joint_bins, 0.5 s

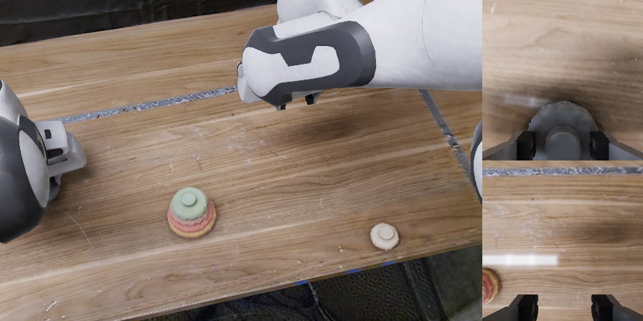R joints 9 10 -1 -126 0 136 54, 542 -167 209, 0 0 -100, 0 -100 0, 41. L joints 4 39 3 -113 -3 152 48, 597 324 27, -1 0 -100, 12 -99 0, 41. Camera 18 57 888, 53 -13 -84, -24 -97 0

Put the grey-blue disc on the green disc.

128 128 128 128 128 128 128 138 128 128 128 128 128 127 128 0
